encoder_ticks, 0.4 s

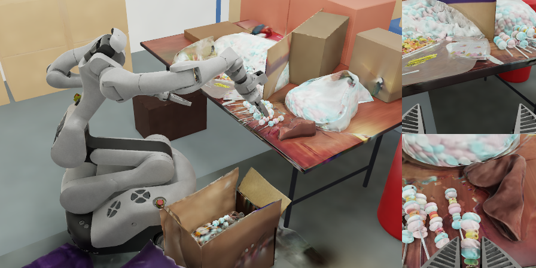R joints 65 -40 -113 -95 143 -39 -44, 661 -80 712, 53 14 -84, 31 -95 3, 25. L joints 127 -4 -9 -163 -5 17 -6, 341 267 625, 93 2 -35, 1 -100 -2, 119. Camera 165 -1605 1674, 11 82 -56, 99 -13 0
2790,1595,757,964,3675,1604,1548,25,3496,2007,1945,190,1994,2237,1980,119

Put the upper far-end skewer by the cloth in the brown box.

2826,1464,732,842,3681,1599,1518,24,3496,2007,1945,190,1994,2237,1980,119
